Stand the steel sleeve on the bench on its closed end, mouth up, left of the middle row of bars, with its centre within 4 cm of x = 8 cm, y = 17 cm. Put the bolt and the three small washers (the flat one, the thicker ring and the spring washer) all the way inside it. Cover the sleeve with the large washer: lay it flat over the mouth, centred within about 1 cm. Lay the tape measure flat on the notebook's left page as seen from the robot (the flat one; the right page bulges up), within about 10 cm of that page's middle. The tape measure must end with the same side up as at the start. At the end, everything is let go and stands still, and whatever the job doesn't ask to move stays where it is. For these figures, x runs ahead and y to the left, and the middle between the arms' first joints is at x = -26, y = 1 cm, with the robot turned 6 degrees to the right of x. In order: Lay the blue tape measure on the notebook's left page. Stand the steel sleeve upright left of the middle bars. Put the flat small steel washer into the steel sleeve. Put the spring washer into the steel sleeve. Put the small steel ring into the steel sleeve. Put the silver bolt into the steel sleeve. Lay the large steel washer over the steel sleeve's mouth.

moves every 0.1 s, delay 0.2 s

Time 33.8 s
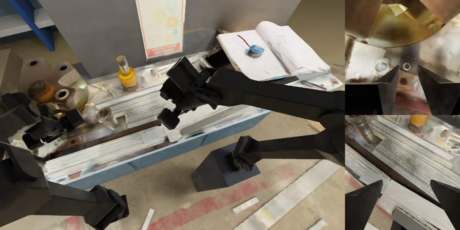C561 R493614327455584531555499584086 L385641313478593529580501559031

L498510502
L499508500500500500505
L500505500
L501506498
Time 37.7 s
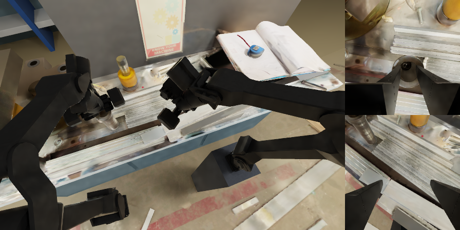C561 R493614327455584531555499584086 L428619324482593531588501548026

L497482509503485494500
L492479521505472490500
L489483530505465486500
L488486533505460485500
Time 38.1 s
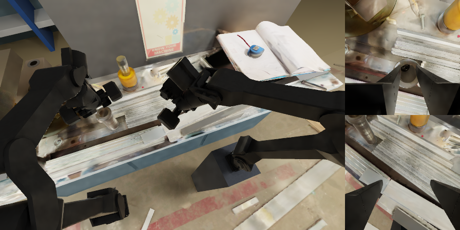C561 R493614327455584531555499584086 L426614328482594530577494564026

L489490532505460485500
L491492531506459485506
L491492531506458484506
L493493530505459484506
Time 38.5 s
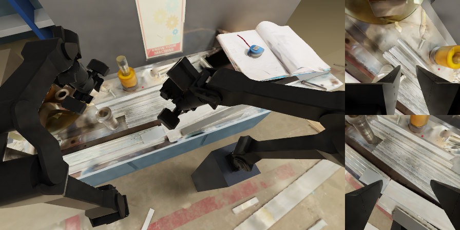C561 R493614327455584531555499584086 L421610340484595527526477594028

L494494529505459485500
L496499529505459485500
L497502530505459484500
L501513524504459484500
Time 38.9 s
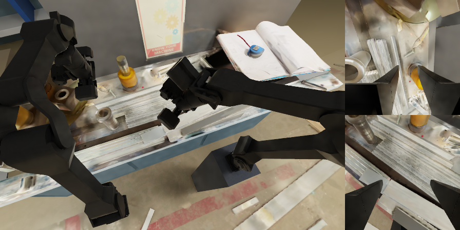C561 R493614327455584531555499584086 L418609351488596526466471590032

L504522519504459484500
L505531513504459484500
L503535509504459485500
L503538508503461485500
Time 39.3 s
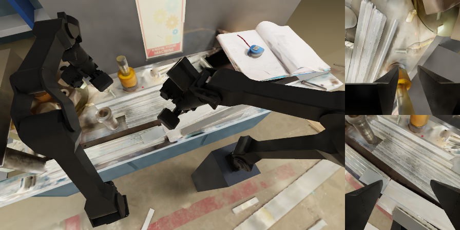C561 R493614327455584531555499584086 L419617359494596526418480553032

L502541507502462485500
L501536506502470488500
L501530505502478491500
L501516504501490496500
